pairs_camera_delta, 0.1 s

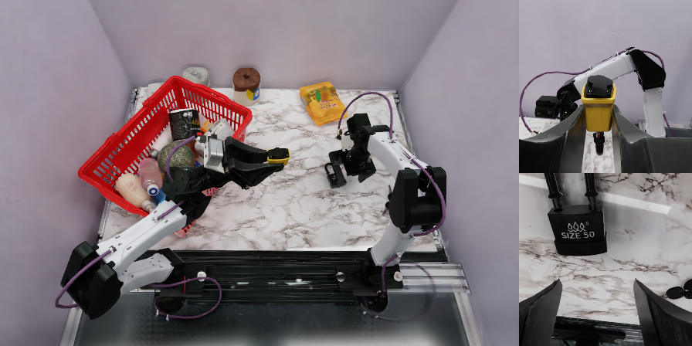R 309 22 1024, -4 38 92, 97 -21 13, 78. L 34 -29 647, 88 -32 -36, 12 87 -48, 24. Camera 973, 2 -47 -88

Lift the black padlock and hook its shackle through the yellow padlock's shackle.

R: position x=-13 y=-11 z=-1 rotation rx=+0.5 ry=-0.2 rz=-0.3 grip=+2 | L: position x=+0 y=+0 z=+0 grip=-24
